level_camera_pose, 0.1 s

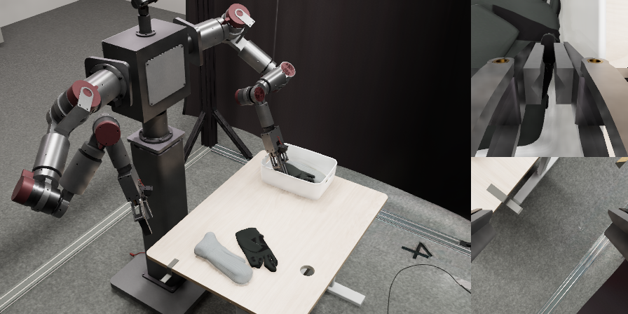R -260 1073 1194, 29 95 -15, 11 -19 -98, 82. L 199 1257 1703, 32 90 -30, -53 -9 -84, 8. Camera 1317, 0 56 83, 100 0 0
R435768548529595485511481402082 L550814676532590470447491416008

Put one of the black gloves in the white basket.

R435768549528595485511481402082 L549814676532590470446491416000
